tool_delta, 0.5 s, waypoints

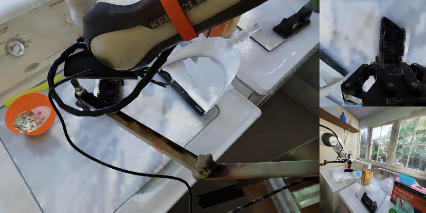R -122 471 322, -3 100 0, -100 -3 1, 35. Camera 533, 0 89 46, 100 0 0

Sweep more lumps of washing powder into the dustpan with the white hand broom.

R497522495503500499547
